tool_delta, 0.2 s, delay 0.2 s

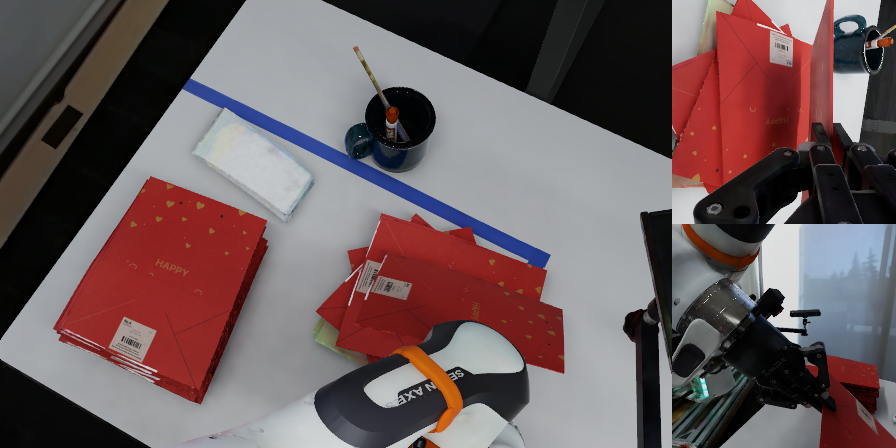R 122 1033 307, -7 69 72, 19 -70 69, 10. Camera 1251, 0 91 40, 100 0 0

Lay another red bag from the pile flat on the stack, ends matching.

R498500500500500500490
